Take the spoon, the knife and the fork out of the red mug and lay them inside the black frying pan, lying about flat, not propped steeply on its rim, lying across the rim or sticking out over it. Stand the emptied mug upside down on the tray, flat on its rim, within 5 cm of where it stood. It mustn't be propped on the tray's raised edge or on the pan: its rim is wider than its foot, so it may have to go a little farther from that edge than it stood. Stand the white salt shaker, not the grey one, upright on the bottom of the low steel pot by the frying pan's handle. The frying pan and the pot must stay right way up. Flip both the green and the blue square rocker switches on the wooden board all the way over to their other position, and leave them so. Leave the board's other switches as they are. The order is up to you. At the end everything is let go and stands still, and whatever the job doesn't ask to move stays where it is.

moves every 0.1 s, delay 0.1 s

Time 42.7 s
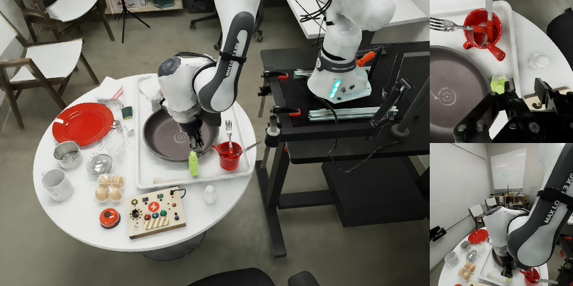C551 R489720421521598498504497400036e545568457

R550494524501506494506
R551495524501507494506
R555498526501507494505
R545497523501505496500
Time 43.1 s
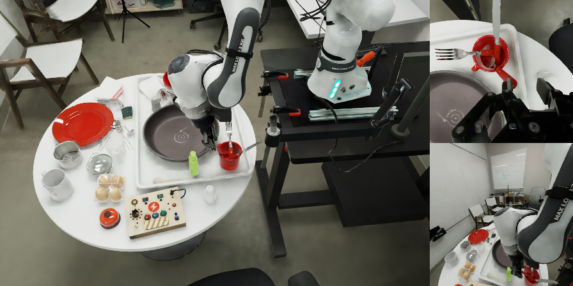C551 R501722426528596498498498400042e547566459

R545500523501505496505
R545502522501505496505
R545504521501505496500
R542504520501504497500
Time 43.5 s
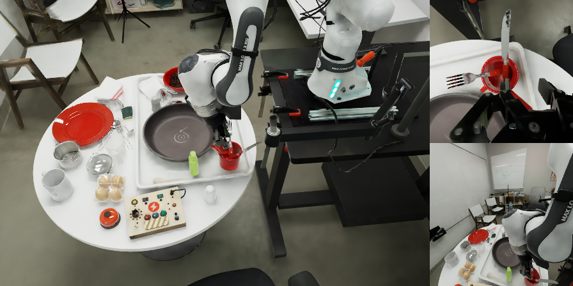C551 R512724431533594497493500400048e547564460

R532500516
R525502512
R520504509
R518506507
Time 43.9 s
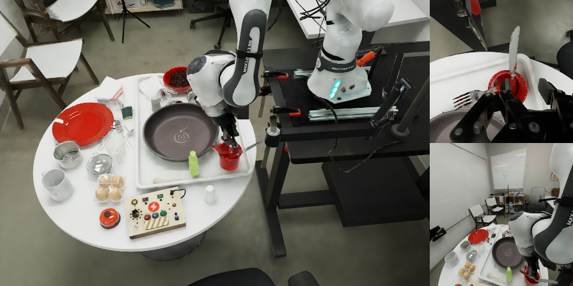C551 R518727434536593497490501400047e547564461

R517508507
R516508507
R515508507500501500500
R514508507
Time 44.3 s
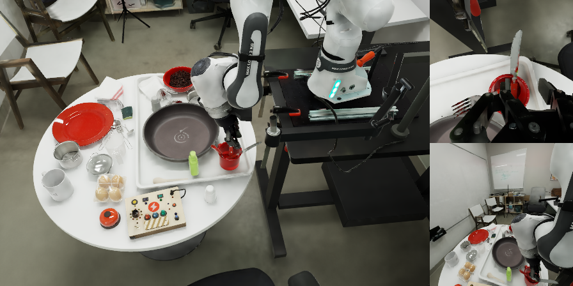C551 R521729434536593497490501400047e546565460

R514508507
R513506506
R512503506
R510500506
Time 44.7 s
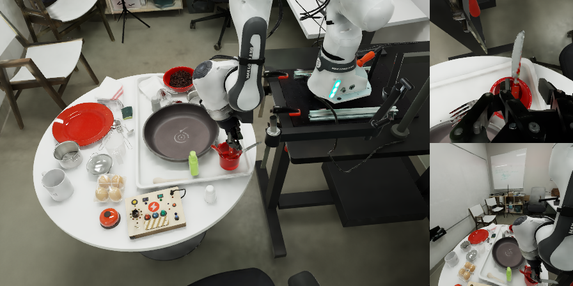C551 R522732435536593497490501401047e545567460

R509498506
R509498506
R509498506
R508497505
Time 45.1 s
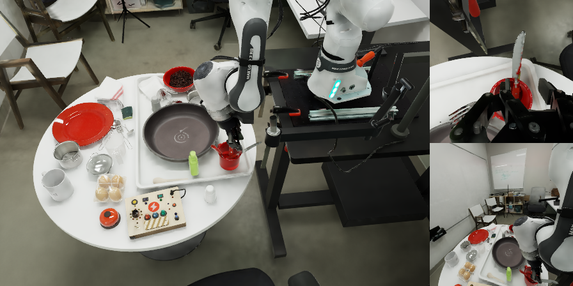C551 R523733435536593497489501401047e544567460

R506496504
R503495502
R501495501
R500496500
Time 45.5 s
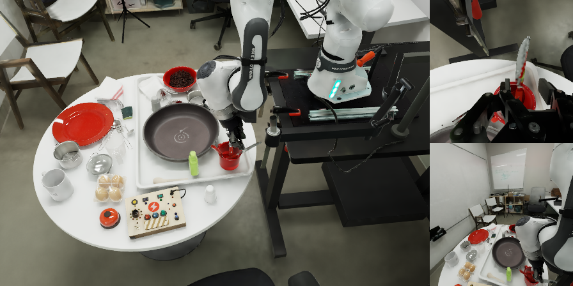C551 R525733436536593497489501401047e544567461

R499497500
hold
hold
hold
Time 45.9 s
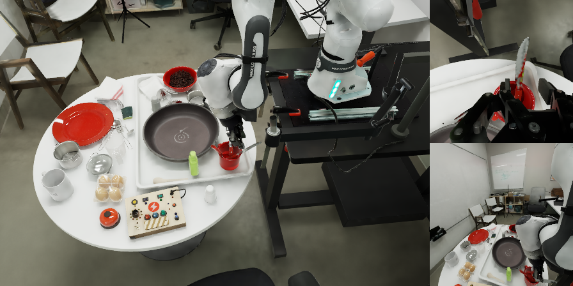C551 R524732436535594497489500401047e545566461

hold
R504511500
R506519500
R508525499
R506525499
R505524498
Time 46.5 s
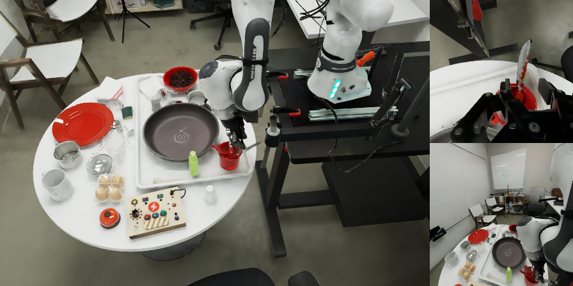C551 R526734436535593497489501401047e544568460

R503522498
R501520497
R500519496
R499518496
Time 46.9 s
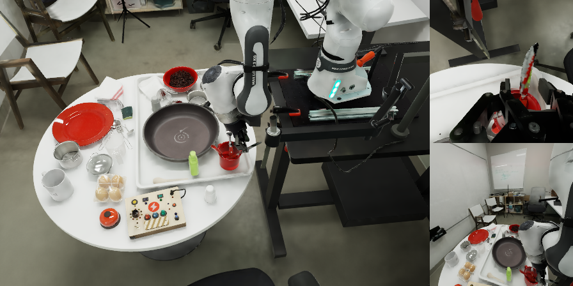C551 R529738437536593497489501401047e542571459

R499518495
R498518495
R498516496
R497514496
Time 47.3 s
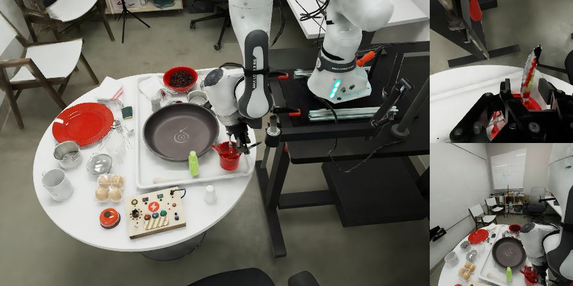C551 R530741437536593497489501401047e540573459

R496511496
R495510496
R495509496
R495509496
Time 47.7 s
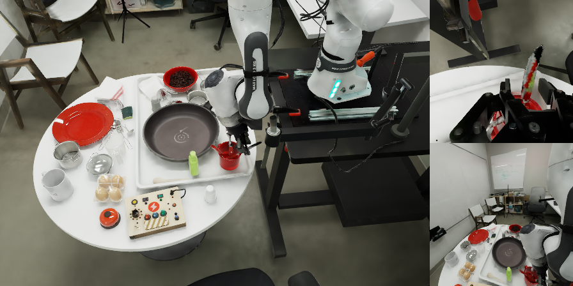C551 R530742437536593497489501401047e540574459

R496508497
R498506498
R499504499
hold
